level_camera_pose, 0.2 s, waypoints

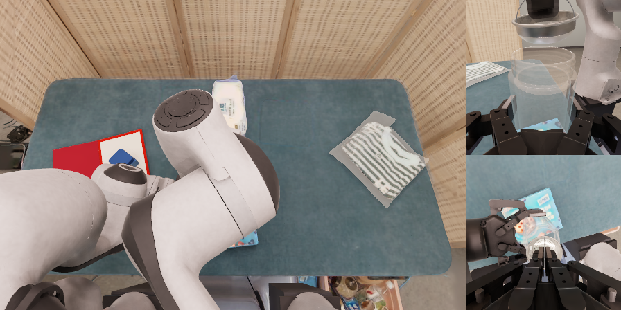R -12 578 108, 12 98 -14, 96 -16 -24, 2. L -4 695 104, 94 25 -23, -24 1 -97, 64. Camera 868, 1 93 36, 100 -1 0
R497645277512598486596484476002 L499674276594525477476501403064

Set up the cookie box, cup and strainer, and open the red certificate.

R498646277513598486596484476000 L499674276593527476475500403024
